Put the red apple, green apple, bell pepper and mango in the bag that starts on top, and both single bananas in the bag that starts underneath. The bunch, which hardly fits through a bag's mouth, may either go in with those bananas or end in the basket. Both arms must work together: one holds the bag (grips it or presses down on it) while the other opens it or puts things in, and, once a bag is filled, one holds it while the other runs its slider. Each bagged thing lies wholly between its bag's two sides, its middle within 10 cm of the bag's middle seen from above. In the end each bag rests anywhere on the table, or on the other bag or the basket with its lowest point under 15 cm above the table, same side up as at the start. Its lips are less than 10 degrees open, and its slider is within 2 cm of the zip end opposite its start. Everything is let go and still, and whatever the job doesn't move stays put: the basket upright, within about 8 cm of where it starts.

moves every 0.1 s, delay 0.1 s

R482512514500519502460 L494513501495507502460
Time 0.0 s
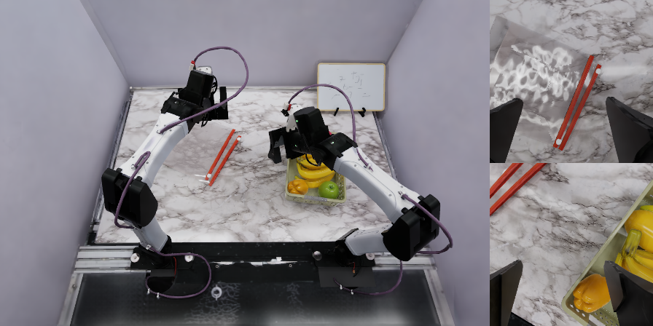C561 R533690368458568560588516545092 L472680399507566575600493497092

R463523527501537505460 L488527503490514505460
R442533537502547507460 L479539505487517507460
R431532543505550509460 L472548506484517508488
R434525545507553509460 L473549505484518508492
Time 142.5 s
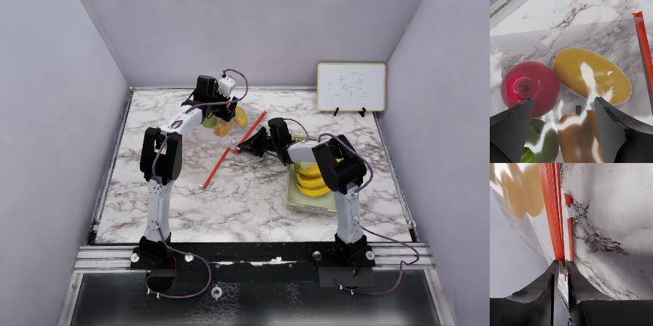C561 R500730397429550550541587471011 L487717434551558563577502436066

L500512494496501501500
L500512494496501501500
R498500499 L500512494496501501500
R498500499 L499512495496501501500
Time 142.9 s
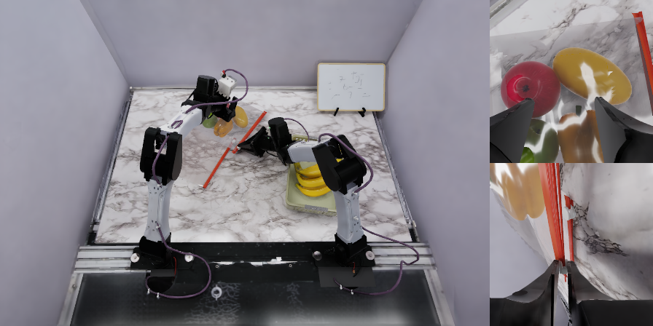C561 R500730397430550551541587471011 L487717434551558563577502436066

R498500498 L500512494496501501500
R497500498 L500512494496501501500
R497500497 L500512494496501501500
R497500497 L500512495496501501500
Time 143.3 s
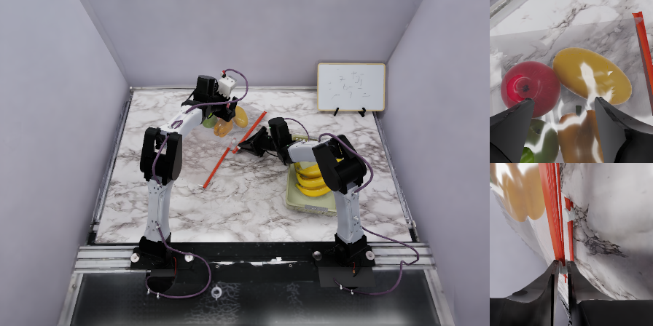C561 R501730398430550552541587471011 L487717434551558563577502436066

R497500497 L499512495496501501500
R496500496 L499512494496501501500
R496500496 L500512494496501501500
R496500496 L500512494496501501500
R496500495 L500512494496501501500
R496500495 L499513494496501501500
R496500495 L500512494496501501500
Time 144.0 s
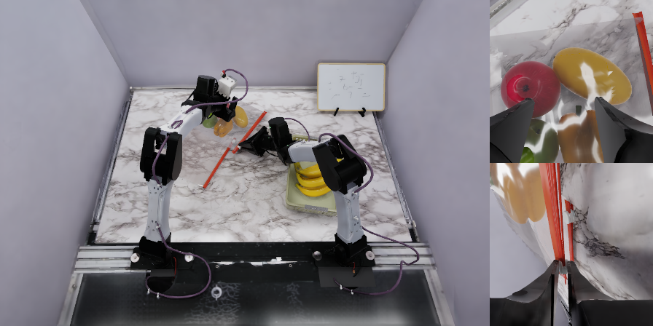C561 R501730398431550553541587471011 L487717434551558563577502436066

R495500494 L500512494496501501500
R495500494 L500512494496501501500
R499502498499496500500 L499512495496501501500
R503503501498493499500 L499512495496501501500
R511505510497492497500 L499512494496501501500
R518507518496492496500 L500512494496501501500
R523506527496494496500 L500513493495501501500
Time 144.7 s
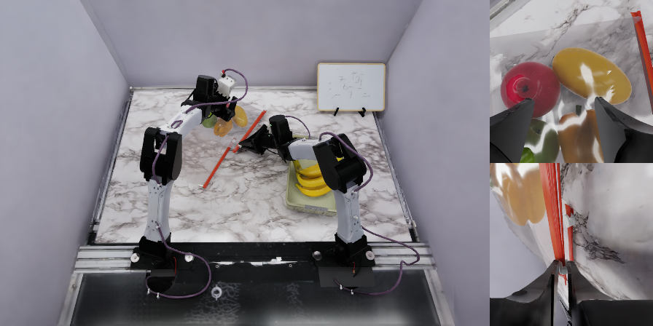C561 R503730402431552551543586472012 L487717435551558564577503436066

R525505528496495497500 L501513493495501501500
R521505521494493498500 L501513493495501501500
R518504515493491500500 L501512493495501501500
R517504513493490502500 L501512492495501501500
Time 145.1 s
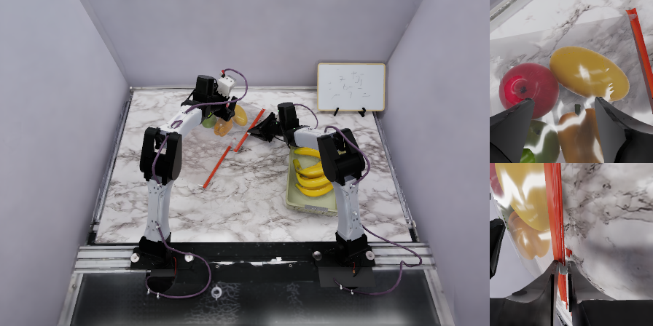C561 R513730420436554556546584472012 L487717435551558564577503437066

R517503512492490503500 L501513492495501501500
R517502511492490504500 L501513493495501501500
R517502510492490505500 L501513492495501501500
R517501508492490506500 L501513492495501501500
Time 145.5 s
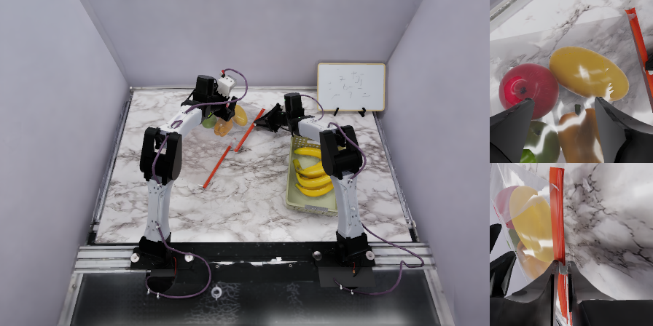C561 R519730430437554556547584472012 L487717435551557564577503436066

R516501507493489506500 L501513493495501502500
R515501505493489506500 L500513493495501502500
R513501503493489506500 L500512493496501502500
R511501498493490506500 L500512493496501502500
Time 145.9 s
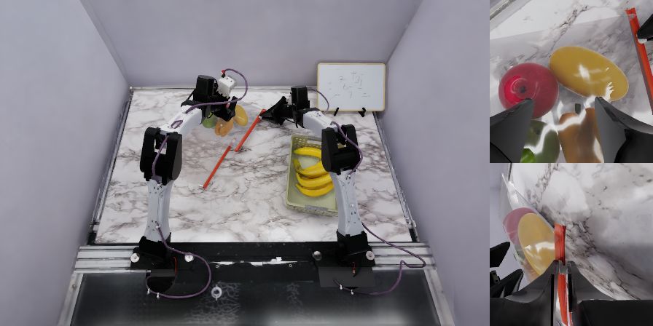C561 R525731438435553555546585472012 L487717434552557564577502436066

R509500496494491506500 L499512493496501502500
R507499494495492506500 L499512493496501502500
R507499495495493506500 L499512493496501502500
R508498497496495506500 L499512494496501502500
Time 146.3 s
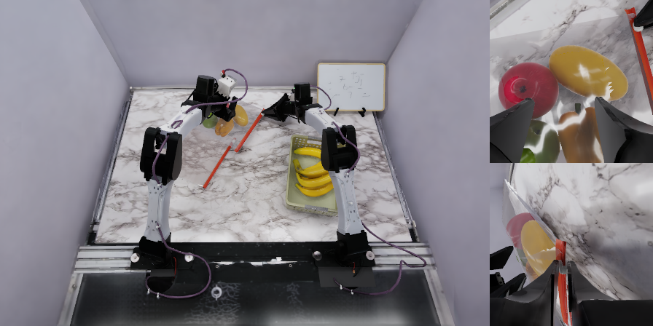C561 R526731441432552552545585473012 L487717434552557564577502436066

R509498499497496505500 L499512493496501502500
R510497501498497505500 L498512493496500502500
R512497503498498505500 L498512494496500502500
R513496505498498505500 L498513494496500502500
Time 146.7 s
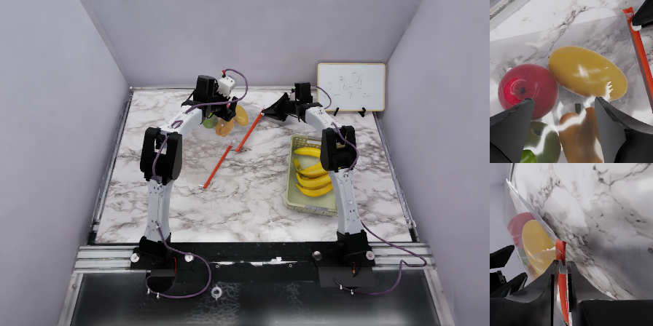C561 R526731442431551551544586473011 L488717434552557564577502436066

R513496503498498504500 L497512493495500503500
R512496502498499504500 L497513494495500503500
R512497499498499503500 L496513494495500503500
R512496499498499503500 L496512494495500503500
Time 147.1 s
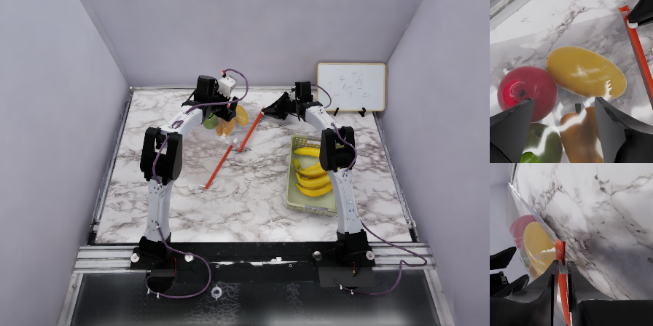C561 R526731443431551551543586473011 L488717434552557563576502436066

R512497499498499503500 L496512494495500503500
R512497499498499503500 L496512494496500503500
R512496499498499503500 L496512494496500503500
R511497499499499503500 L496512494495500503500
R509497500 L496512494495500503500
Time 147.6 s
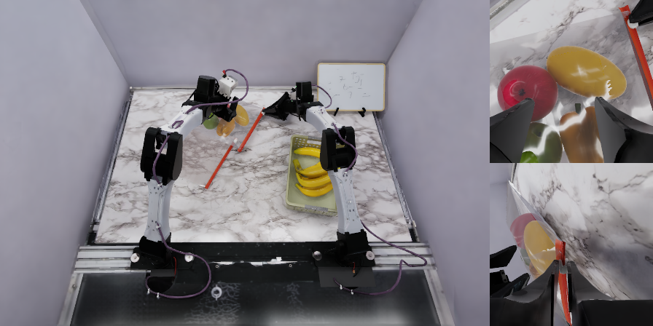C561 R528731442429550549542586472011 L489717434553557563576502435066

R507497501 L496512494495500503500
R504497502 L494513494496500503500
R502497502 L493513495496500503500
R502497502 L493513495496499503500
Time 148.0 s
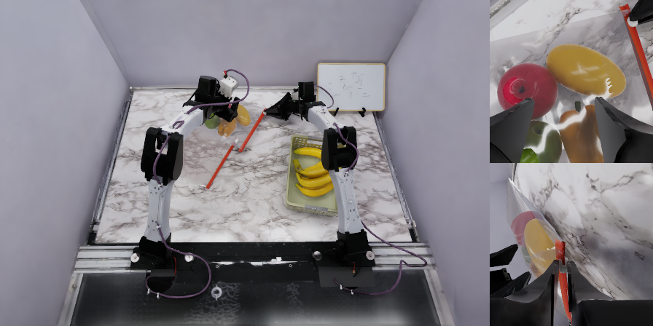C561 R529731442428550549541587472011 L490717434554557563575501434066

R501497501 L493513495496499503500
R500497501 L492512495496499503500
R499498501 L492512495496499504500
R499497500 L492512496496499504500
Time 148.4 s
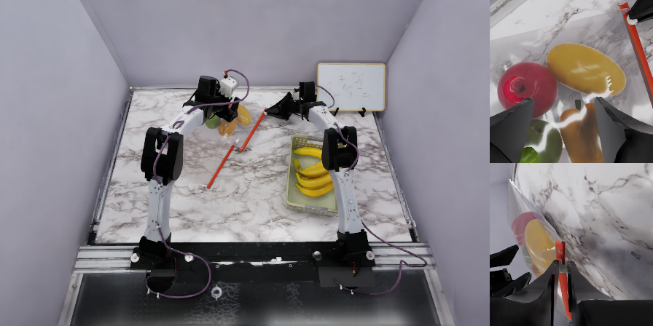C561 R530731442428550549541587472011 L490717434554557562575501434067

R499498500 L492512496496499504500
R499498500 L492512496496499504500
R499498500 L492512496496499504500
R499498500 L492512496496499504500
R499498500 L492512496496499504500
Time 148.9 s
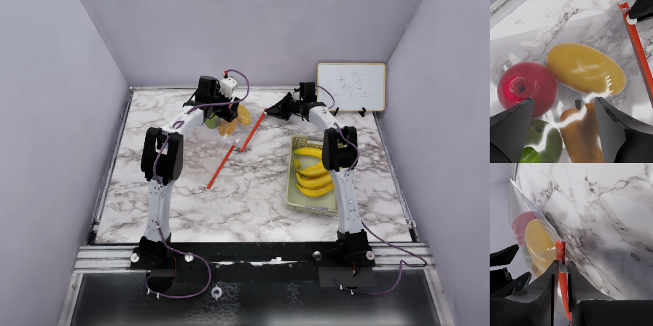C561 R530731442428549549541587473011 L490717433554557562575501434067

R499498500500500499511 L492512496496499504500
R499498500500500499511 L492512496496499504500
R499498500500500499509 L492512496496499504500
R489496495 L492512496496499503500
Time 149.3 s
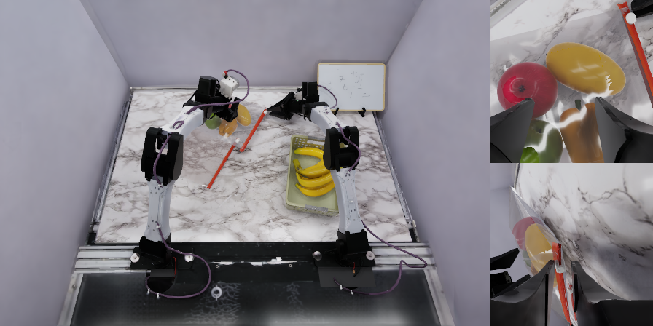C561 R537732446434551555541586470021 L490717434554557562575501434067

R472494487499493503500 L492512496496499503500
R465493484499490504500 L492512496496499503500
R471487493506502503500 L492512496496499504500
R485481505513515502500 L492512496496499504500
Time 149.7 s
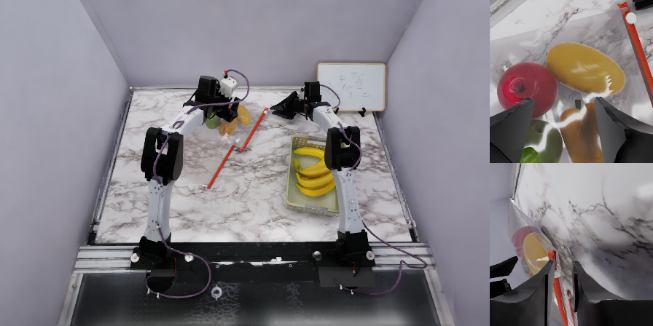C561 R534732445435550557541586471021 L490717433554557562575501434067

R496483504516523498500 L492512496496499503500
R498484504517524495500 L492512496496499503500
R498490499516520493500 L492512496496499503500
R498497494513516492500 L492512496496499503500
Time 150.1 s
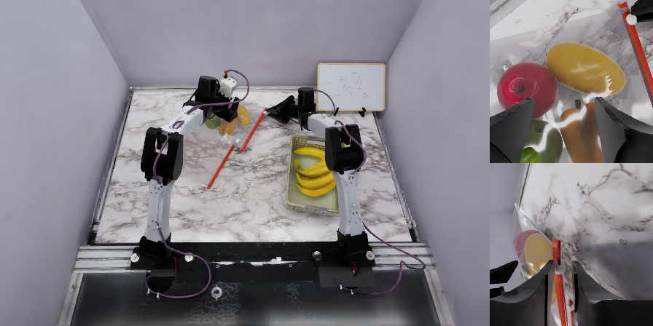C561 R530731440447547571542587474021 L490717433554557562575501434067

R502498497509512495500 L492512496496499503500
R507496503507509497500 L492512496496499503500
R509496507505507499500 L492512496496499503500
R511496508503506499500 L492512496496499503500
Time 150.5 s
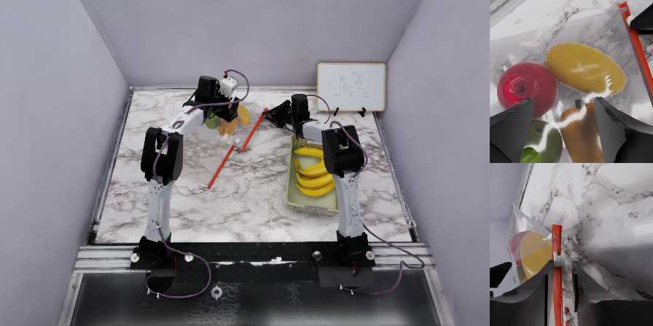C561 R529731439453545576544586476021 L490717433554557562575501434067

R510496507502505500500 L492512496496499503500
R509496505502504500500 L492512496496499503500
R508496505501504500500 L492512496496499503500
R506497503 L492512496496499503500
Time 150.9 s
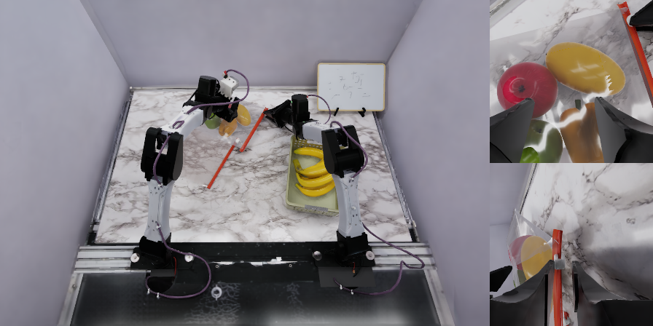C561 R530731440455544578544586476021 L490717433554557562575501434067

R504497502 L492512496496499503500
R502498501 L492512496496499503500
R501498500 L492512496496499503500
L492512496496499503500
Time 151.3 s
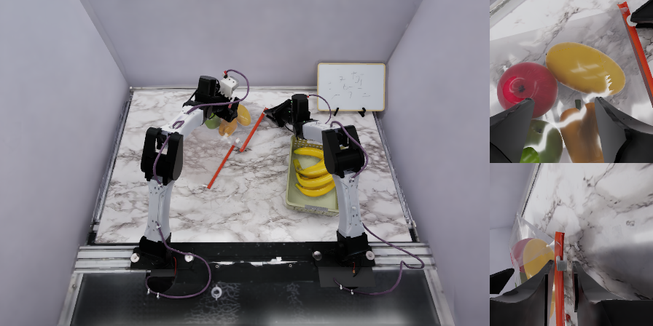C561 R530730440456544578544587476021 L490717433554557562575501434067

L492512496496499503500
L492512496496499503500
L492512496496499503500
R499501498 L492512496496499503500
R498501497 L492512496496499503500
R498501497 L492512496496499503500
R498500499 L492512496496499503500
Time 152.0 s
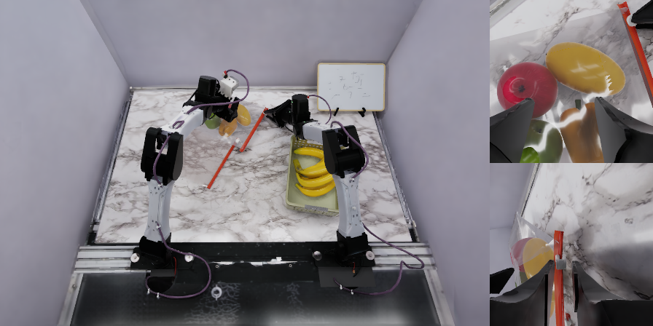C561 R530731439456545578544586475021 L490717433554557562575501434067

R497499500501499500487 L492512496496499503500
R497498500501499500487 L492512496496499503500
R497499500501499500491 L493512496496499503500
R498503499 L492512496496499504500
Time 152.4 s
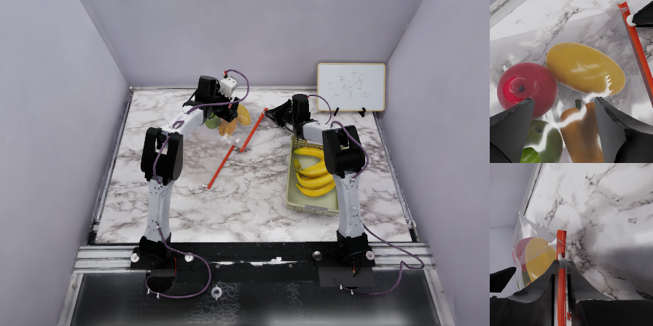C561 R530730440456543578543587476010 L490717433554557562575501434067

R498502499 L492512496496499504500
R499502499 L492512496496499503500
R500503502 L492512496496499503500
R502504505 L493512496496499503500
R502504505499499499500 L493512496496499503500
R503503508 L492512496496499503500
R505503510 L492512496496499503500
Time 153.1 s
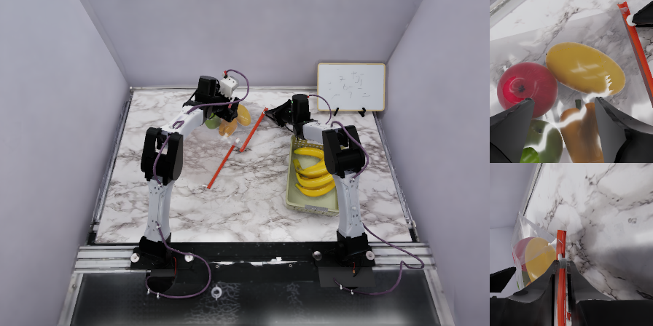C561 R530730440456545578544586475010 L490717433554557562575501434067

R506502513 L492512496496499503500
R507502515502500500500 L492512496496499503500
R506502514 L492512496496499503500
R505502512 L492512496496499504500
